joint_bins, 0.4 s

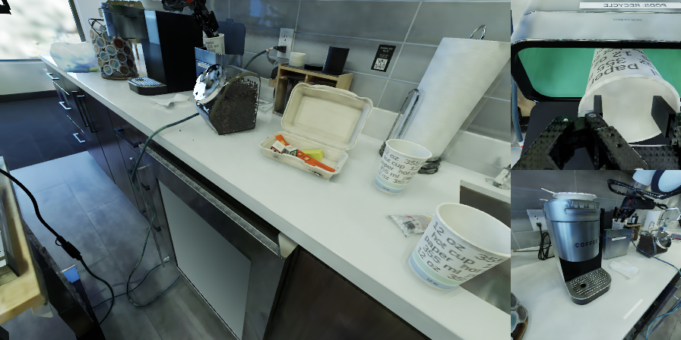R joints -7 32 23 -78 -34 135 37, 826 111 258, 54 -9 -84, 17 99 0, 53. Camera 206 -686 302, 64 53 -56, 68 -73 9

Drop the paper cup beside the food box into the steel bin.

131 145 129 151 134 109 120 153
